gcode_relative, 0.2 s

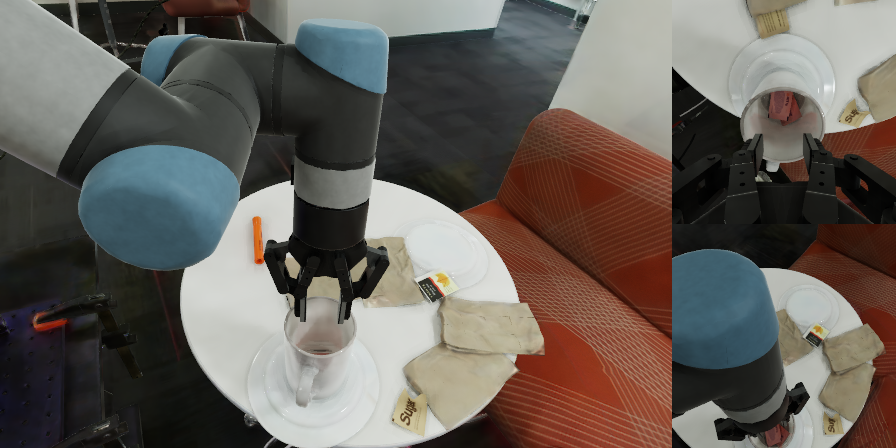R 470 -126 176, -7 -15 -99, 90 -43 0, 37. Camera 329 -390 577, 36 65 -67, 90 -42 8

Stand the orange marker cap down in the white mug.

G91 G1 X0.4 Y1.7 Z0.7 A0.3 B0.0 C0.1 S36.7
